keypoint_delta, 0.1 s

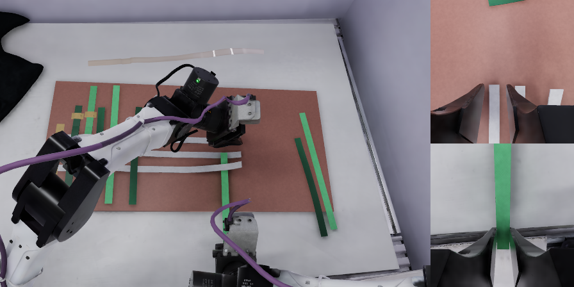R 115 806 53, 0 90 43, 100 0 2, 15. L 143 791 365, 87 50 2, 2 1 -100, 31. Camera 847, 10 91 39, 99 -11 0

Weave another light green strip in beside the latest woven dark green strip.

R500500500507500500493500500 L498524503498503493497506502
